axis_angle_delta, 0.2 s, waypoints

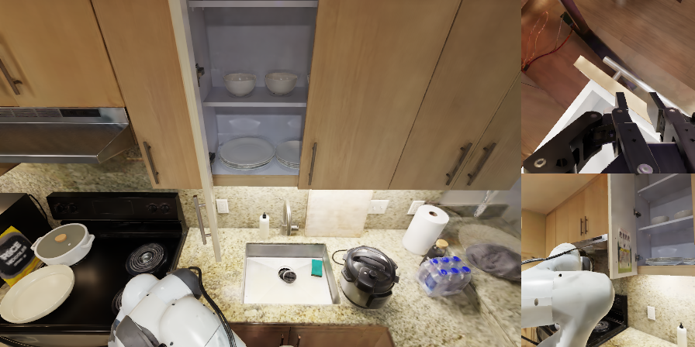R 187 426 43, -25 -47 -84, -72 68 -16, 25. Camera -124 4 1273, 81 13 -57, 16 -99 0

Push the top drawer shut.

position: -2.6 -3.2 -2.5; rotation: -0.50 0.16 0.85 11.2; gripper: 2.6
